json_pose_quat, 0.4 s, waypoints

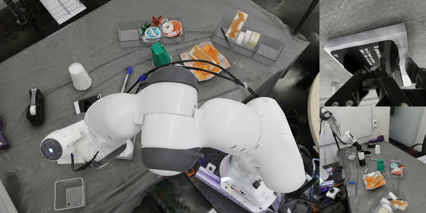R 542 348 40, 42 -34 -84, 63 78 0, 33. Camera 14 371 1055, 35 -29 -89, -65 -76 -1
{"arm": {"position": [0.542, 0.348, 0.040], "rotation": [0.265, 0.319, 0.905, -0.092], "gripper": 0.033}}

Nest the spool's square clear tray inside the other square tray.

{"arm": {"position": [0.501, 0.338, 0.112], "rotation": [0.267, 0.331, 0.901, -0.089], "gripper": 0.034}}
